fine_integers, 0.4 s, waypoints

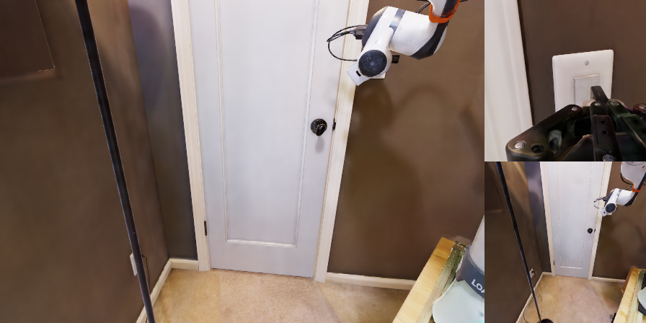R 478 -603 1175, 32 -95 0, -95 -32 -2, 0. Camera 57 478 1224, 67 -62 -40, -68 -73 -1
47845,-60312,117467,14347,-10547,14644,0

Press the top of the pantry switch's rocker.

47846,-60608,117265,14473,-10382,14497,0
